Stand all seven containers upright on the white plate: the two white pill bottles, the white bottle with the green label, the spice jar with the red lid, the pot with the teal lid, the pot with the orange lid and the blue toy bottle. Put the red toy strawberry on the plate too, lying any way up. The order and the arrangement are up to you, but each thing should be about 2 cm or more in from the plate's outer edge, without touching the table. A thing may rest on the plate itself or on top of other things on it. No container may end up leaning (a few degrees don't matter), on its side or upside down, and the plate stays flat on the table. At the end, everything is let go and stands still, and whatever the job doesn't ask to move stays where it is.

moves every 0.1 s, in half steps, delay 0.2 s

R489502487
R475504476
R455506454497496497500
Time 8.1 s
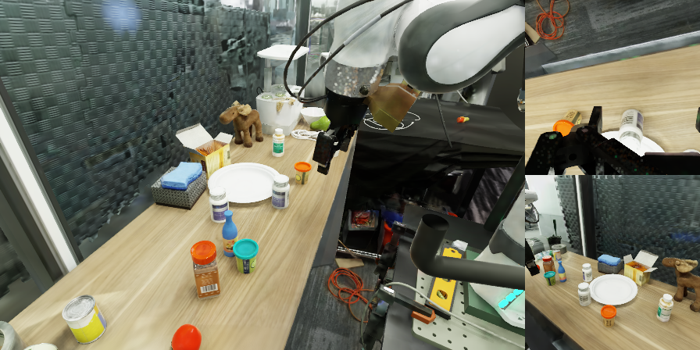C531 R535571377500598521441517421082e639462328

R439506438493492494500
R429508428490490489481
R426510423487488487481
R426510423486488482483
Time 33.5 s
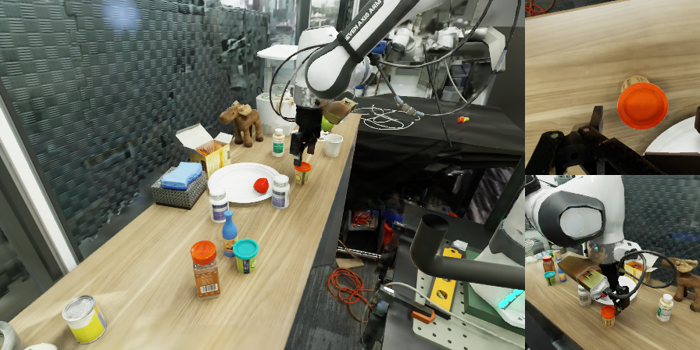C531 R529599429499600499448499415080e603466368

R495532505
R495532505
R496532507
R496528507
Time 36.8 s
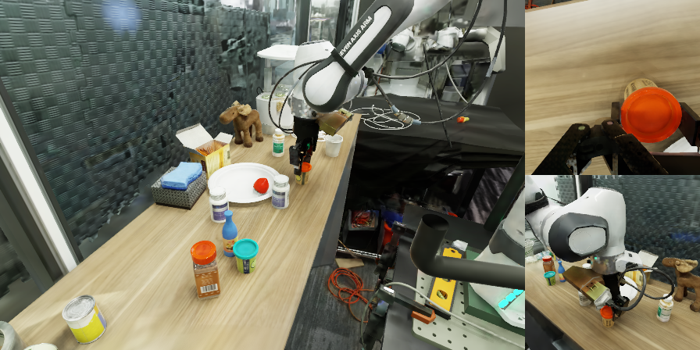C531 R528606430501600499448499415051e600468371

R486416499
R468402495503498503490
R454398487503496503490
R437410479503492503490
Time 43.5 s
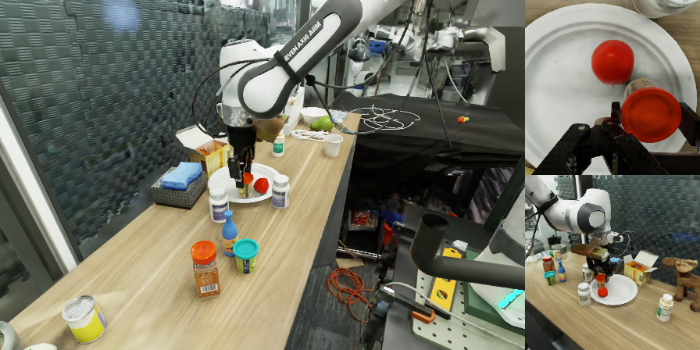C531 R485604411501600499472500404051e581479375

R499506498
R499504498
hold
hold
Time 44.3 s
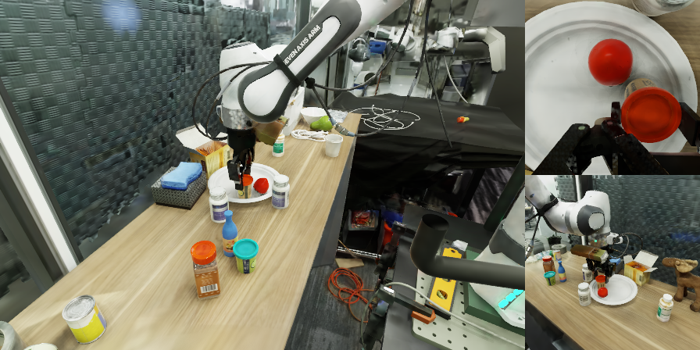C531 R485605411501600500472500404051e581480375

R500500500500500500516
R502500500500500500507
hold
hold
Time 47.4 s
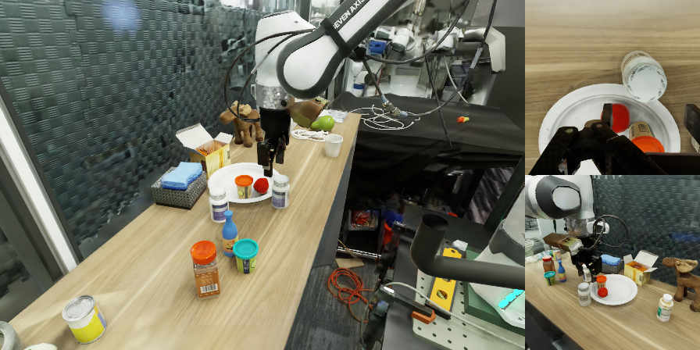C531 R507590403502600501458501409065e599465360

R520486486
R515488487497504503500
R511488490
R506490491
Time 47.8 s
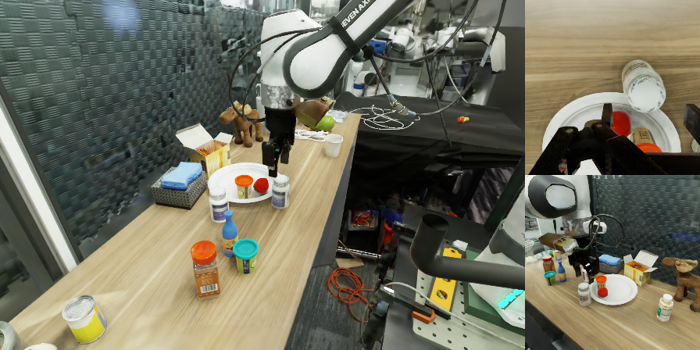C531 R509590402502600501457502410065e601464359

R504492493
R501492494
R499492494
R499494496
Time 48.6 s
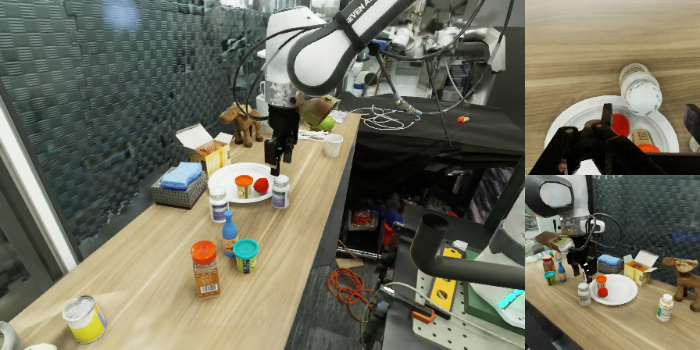C531 R510588401500600500455500411065e603463357

hold
hold
hold
hold
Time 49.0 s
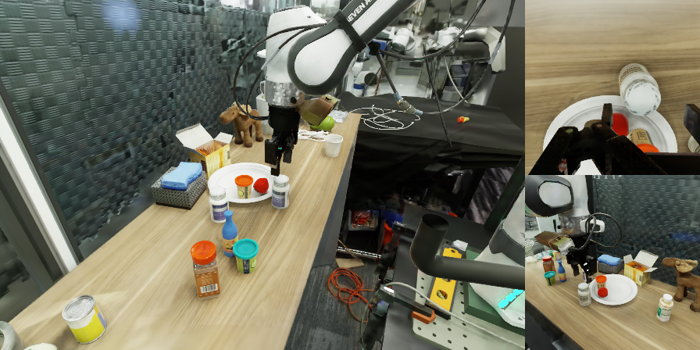C531 R510588401500600500455500411065e603463357

hold
R500516500
R500528500
R500536500
R495532503
R493532504
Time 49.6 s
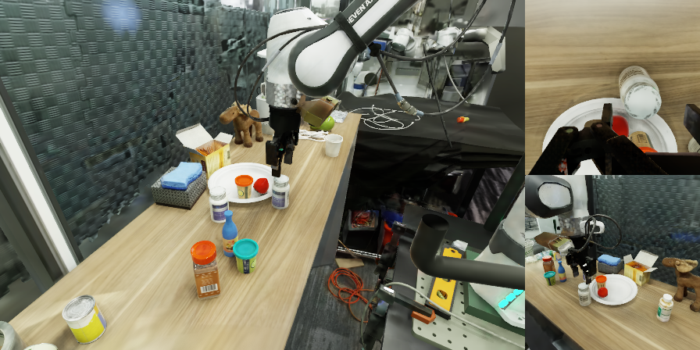C531 R511590401501600499456500410065e603463357

R492530506
R492530508
R492530508
R494530509
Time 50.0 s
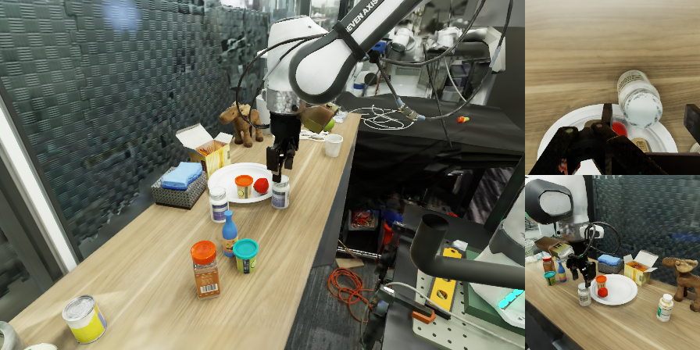C531 R511593400500600499456499410065e601464359

R494530509
R493524511
R493520511
R495514513
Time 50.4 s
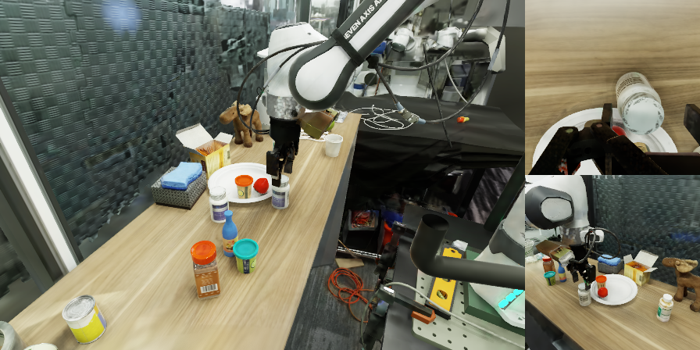C531 R511596400500600498456498410065e600465360

R495512513
R495510513
R495510511
R494510509
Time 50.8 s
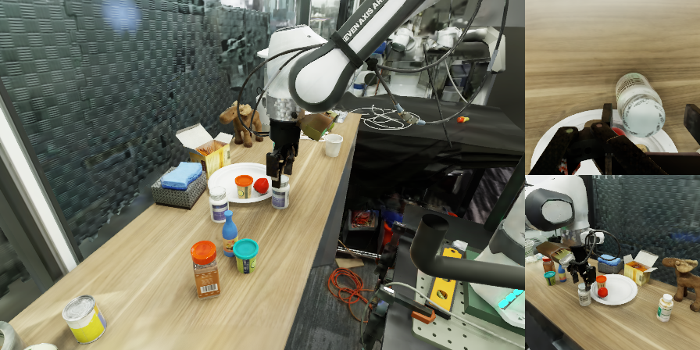C531 R511596400500600499456499410065e600465360

R494508507
R495504505500502498460
R495500503500502500460
R494498501500500500460
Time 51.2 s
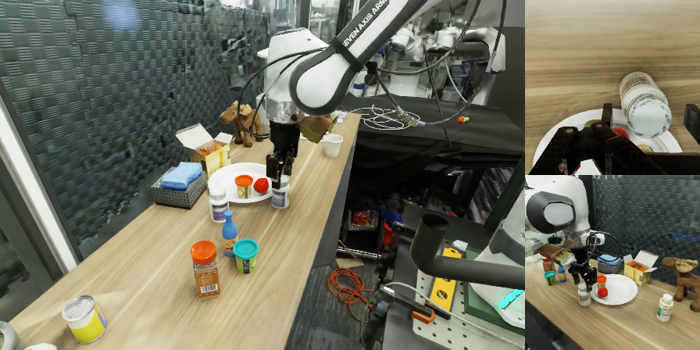C531 R511598401500600500456500410058e599465361

R496496499500500500460
R499498498498500500460
R499498496499500498461
R501498496499500498461
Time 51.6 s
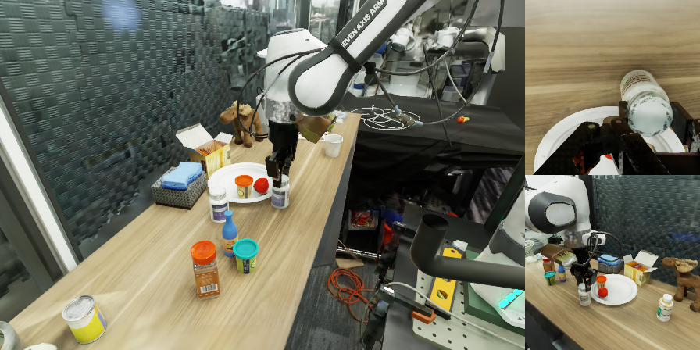C531 R510598402500600500455500411039e599466361

R501498496499500498461
R503498497
R505498497
R505498497
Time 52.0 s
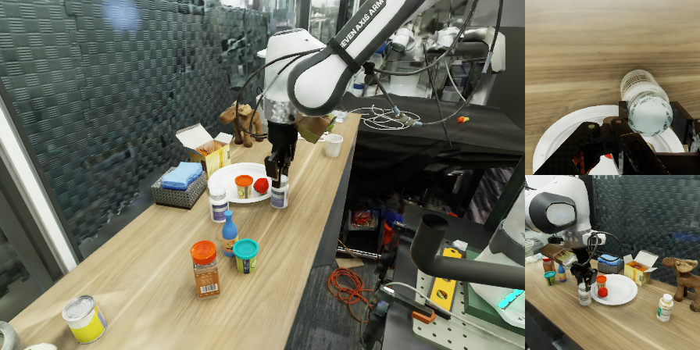C531 R510598401500600500456500410039e598466362

hold
hold
hold
hold
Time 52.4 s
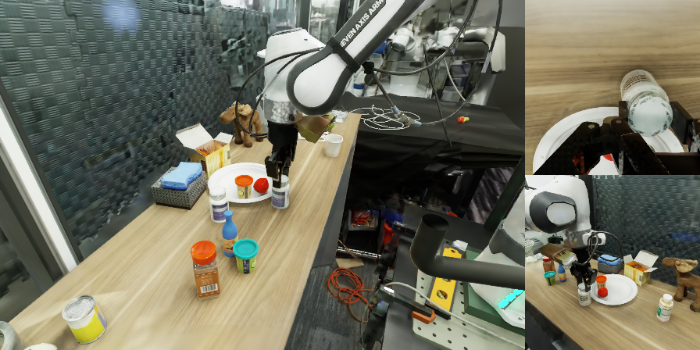C531 R510598401501600499455500410039e598466361

hold
R505482497
R508466494
R505438495
R503414497
R496400501
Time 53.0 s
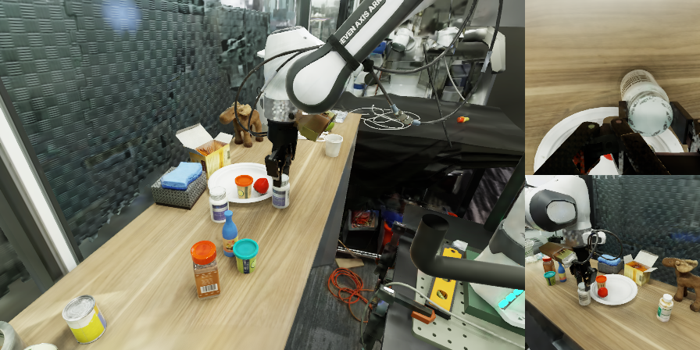C531 R510595401502600499455500411039e600465360

R489396502
R475406509
R464416514
R445440524
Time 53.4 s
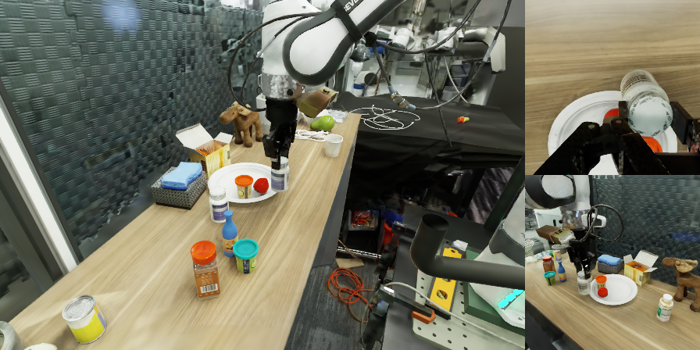C531 R508579403502600500454501411039e603463357

R431460531
R419488536
R410512542
R407530548
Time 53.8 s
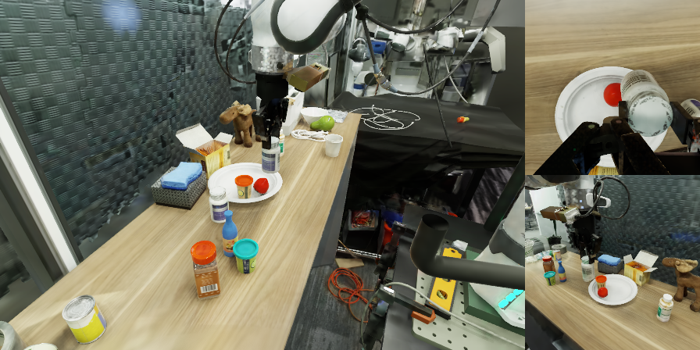C531 R499571406500600500454500411039e601465359

R406540552
R410540551
R417536546
R429530541
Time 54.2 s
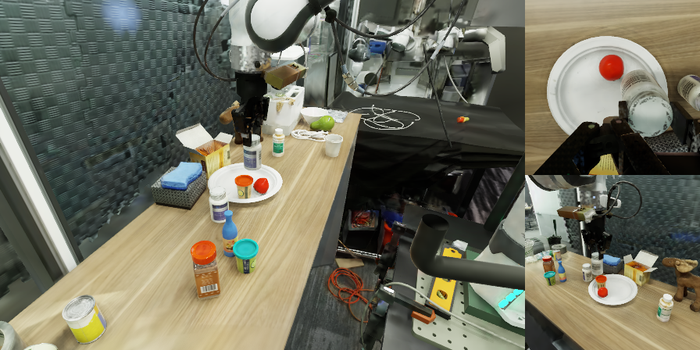C531 R489574411500600499455499411039e593469365

R449520531
R461516528
R467512525
R470512524
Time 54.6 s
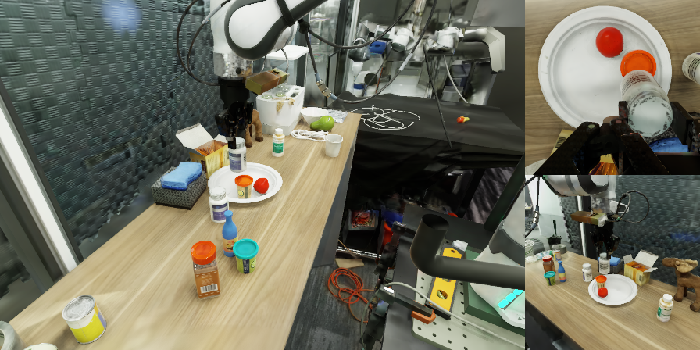C531 R480577415501600498455498411039e585475371

R472512522
R475514521
R477514521
R477514521
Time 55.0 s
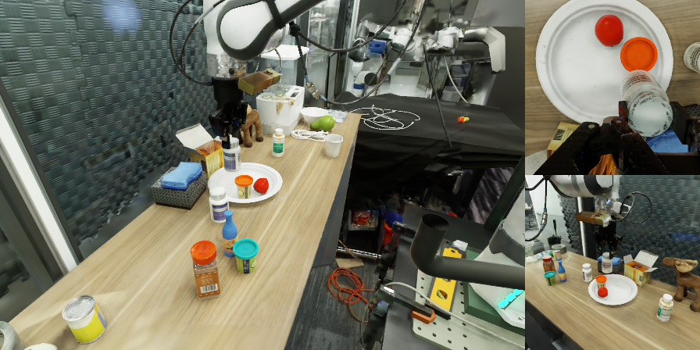C531 R477578416501600498455498411039e582477372

R479514520
R484512517
R489510514
R493508513
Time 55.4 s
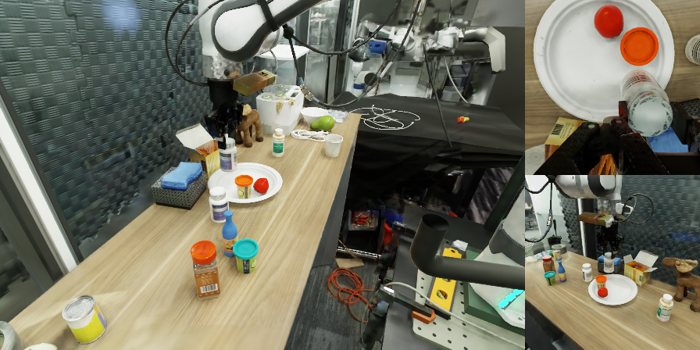C531 R475579417501600498455498411039e581479374

R497508514
R498506510
R499506506
R500502502
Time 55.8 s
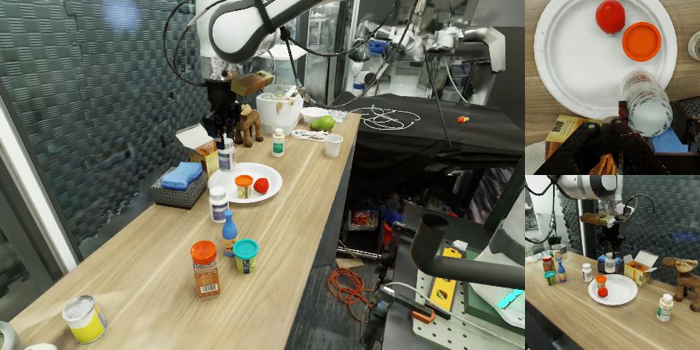C531 R474580419501600499455499411039e580480374

hold
hold
hold
R502522499
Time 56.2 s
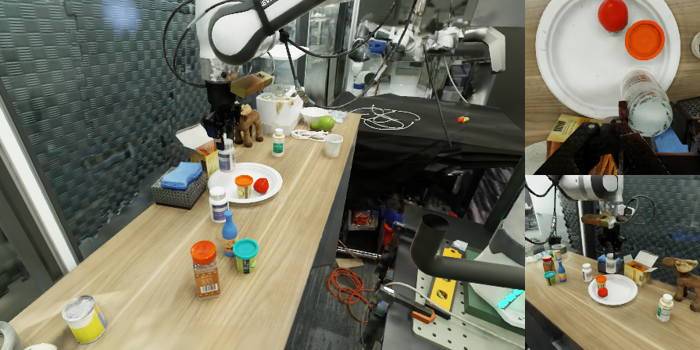C531 R474580419501600499455500411039e579481375

R505544495
R505560495
R505566495
R501560496
R500542498503500507490
R500532500503500507490
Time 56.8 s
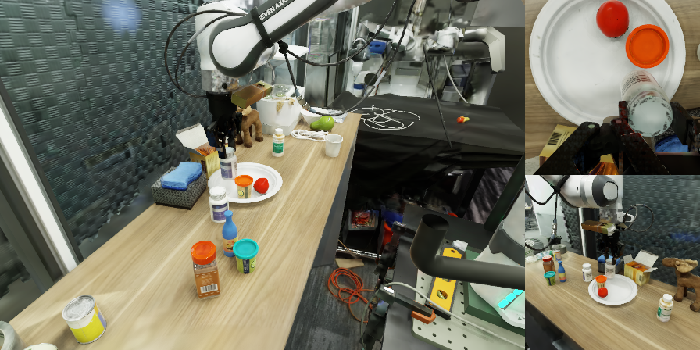C531 R475589418503600498455500411039e578483376

R500524500503500507490
R500522500
R500524500
R500526500
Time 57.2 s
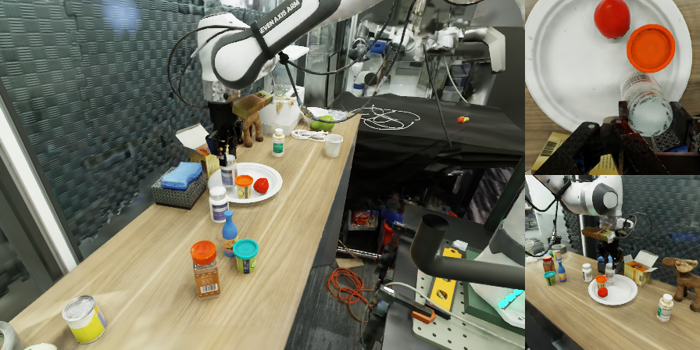C531 R475592418503600498455500411039e577484377

R500526500
R498524500
R498518500
R498512500
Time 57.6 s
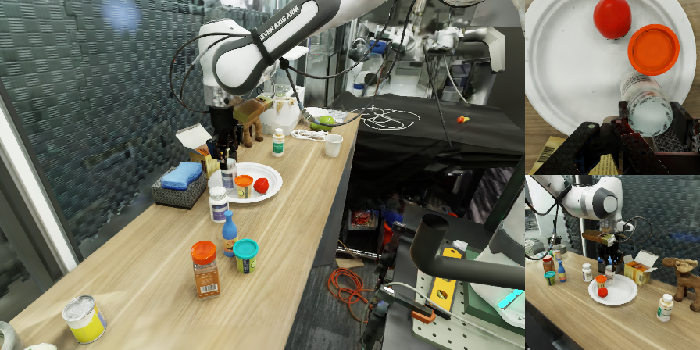C531 R475595418503600498455499410039e576485377

R498508500
R500506500
R502504500
hold
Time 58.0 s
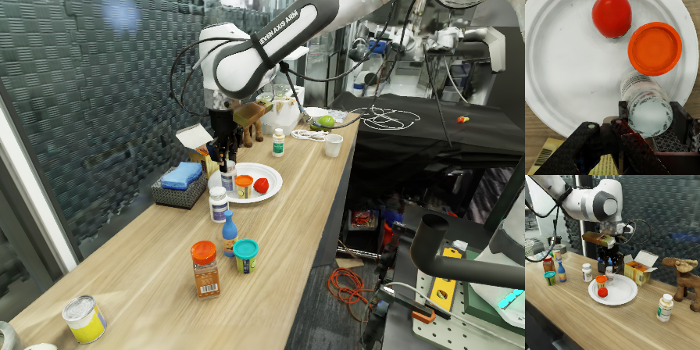C531 R474597418501600498455499410039e576485377

R504496499
R504496499
R504496499
R504496499
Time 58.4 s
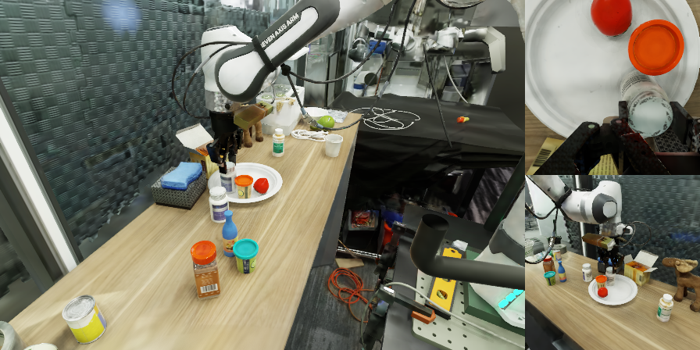C531 R474597418500600499455499411039e576485377

R502496499
R502496500
hold
hold
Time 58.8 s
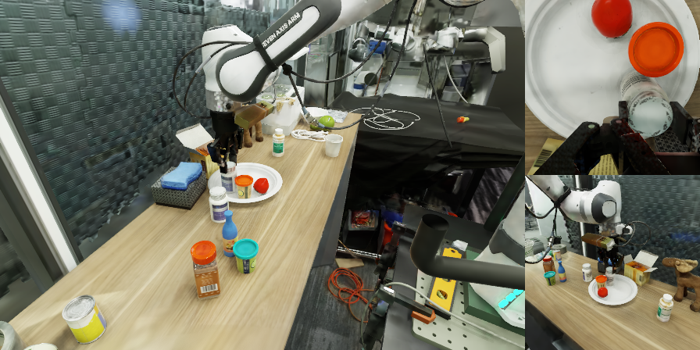C531 R475597418500600499455499411039e576484377

hold
R500500500500500498522
R500500500500500498522
R500500500500500498522
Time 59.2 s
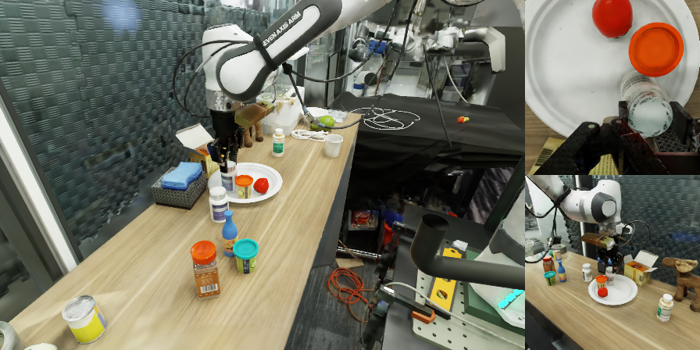C531 R475597418500600499455500411039e577484377

R500500500500500500517
R499500498500500500508
R499500498
R499500498
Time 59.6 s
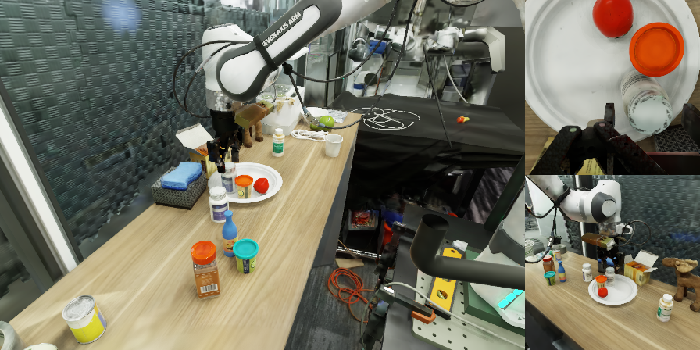C531 R475597418500600500455500411061e577484377

R500500500
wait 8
R500484500
R500468500
R498450483
R498438465
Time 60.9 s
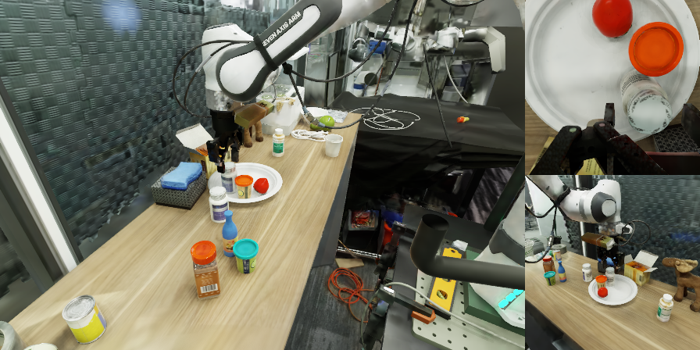C531 R474596418500600500455500411061e577483376

R496448437
R496462415
R496484403495500497508
R500498397495500497508
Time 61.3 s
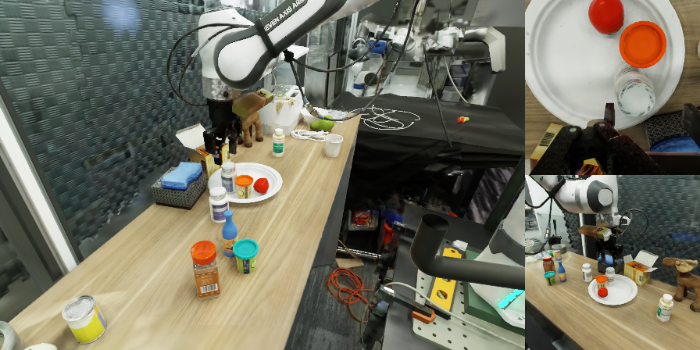C531 R473587412499600502456501410062e579480372

R505504427495500497506
R505506433
R504506441
R501504443
